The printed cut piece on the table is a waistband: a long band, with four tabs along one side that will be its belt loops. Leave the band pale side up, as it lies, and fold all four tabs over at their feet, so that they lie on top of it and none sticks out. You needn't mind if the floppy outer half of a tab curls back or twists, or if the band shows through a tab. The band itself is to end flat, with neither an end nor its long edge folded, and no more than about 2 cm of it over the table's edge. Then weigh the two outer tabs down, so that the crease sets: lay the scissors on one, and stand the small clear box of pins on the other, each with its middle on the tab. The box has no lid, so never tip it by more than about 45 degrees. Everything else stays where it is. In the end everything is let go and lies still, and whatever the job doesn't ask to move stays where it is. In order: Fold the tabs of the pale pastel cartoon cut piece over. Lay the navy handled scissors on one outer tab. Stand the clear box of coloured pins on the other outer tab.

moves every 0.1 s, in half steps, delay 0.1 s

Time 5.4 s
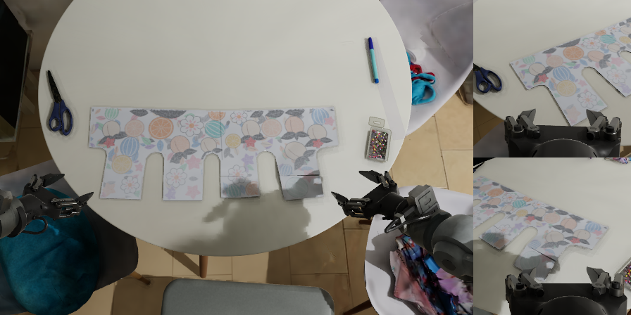C569 R558742330458570558581501558082e639622246 L411744330536573558586499449083e371658206

R467504494496504499492 L504506498496496501492
R465502496496504501492 L506502501498496500492
R461504495496504501495 L502504504498494502494e492484513
R461504497496504499500 L506504501496494501500e490478515
R459504495496504501500 L506506499496494501500
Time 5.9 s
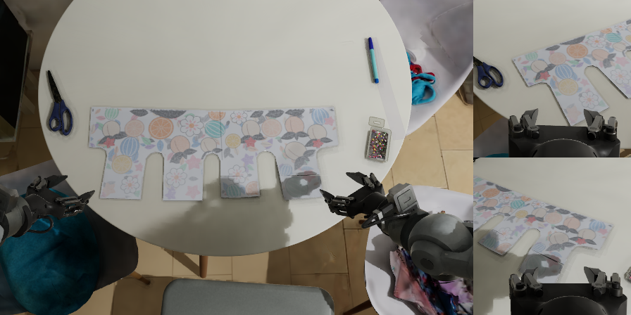C569 R552743330462572558585502553075e636623254 L412745330532575558588499453075e370656207

R461504497496504501500 L506508497496494501500
R463506495496506499500 L506504499496494501500e492482515
R467504496 L504502501e488472520
R463504495496502501492 L504504499498496502492
R467504496496506501492 L504508498496494501492
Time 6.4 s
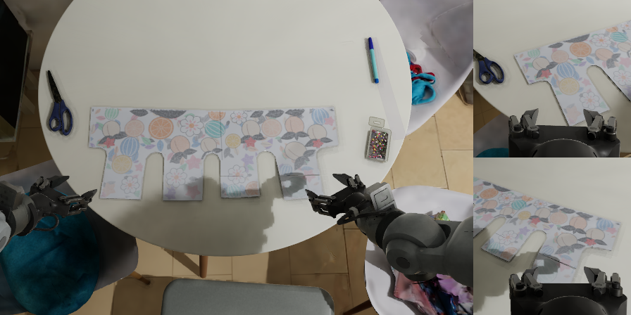C569 R545745330467575558588502547073e631624264 L412747330528577558591498458072e368652211

R461502497496504501494 L506504499496494501495e493480521
R461504495496504499500 L504504501498494502500e489470526
R461504497496506499500 L506506499496496502500
R459504495496504501500 L506508497496494501500
R461504497496504501500 L504504503498494500500
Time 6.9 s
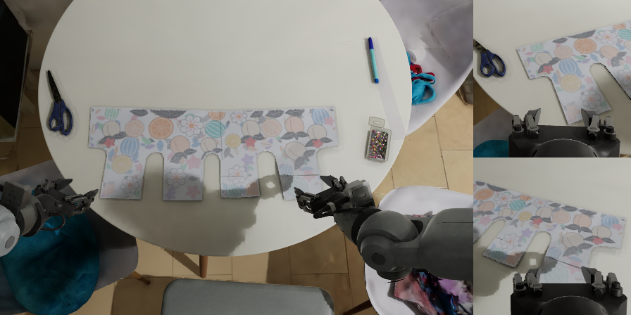C569 R538746330471577558591503542067e626626272 L413748330524579557593498463067e366649215

R469504498 L506504499e491470527
R468502500498504500492 L504504499496496501492e488460534
R472504500496506499492 L502506498494496503492
R464504499496506499495 L506506499496494501495
R464504503498506498500 L504504501498494500500e497486521
